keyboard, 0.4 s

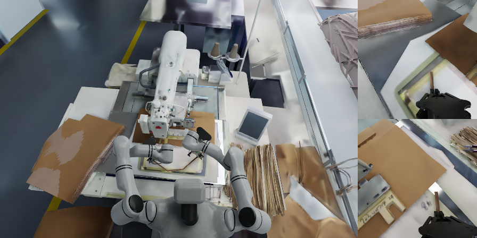R 137 1181 539, 20 97 17, 68 -1 -73, 7. L -152 1177 523, -33 89 31, 68 0 73, 7. Camera 1201, 1 82 57, 100 -1 0

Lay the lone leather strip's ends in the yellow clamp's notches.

R> a19 w11 q14 x7 L> d16 w20 e17 x7
